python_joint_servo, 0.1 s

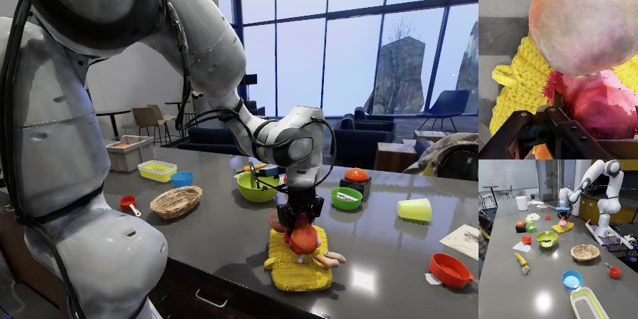R joints 18 -3 -29 -141 -1 137 100, 454 -84 91, -3 2 -100, 94 -35 -4, 56. Camera -37 -377 504, 65 69 -33, 71 -70 -6
arm.servo_j([0.311, -0.057, -0.502, -2.470, -0.011, 2.392, 1.742])
arm.gripper.move(0.056)

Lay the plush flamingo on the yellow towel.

arm.servo_j([0.303, -0.056, -0.505, -2.503, -0.034, 2.462, 1.775])
arm.gripper.move(0.017)
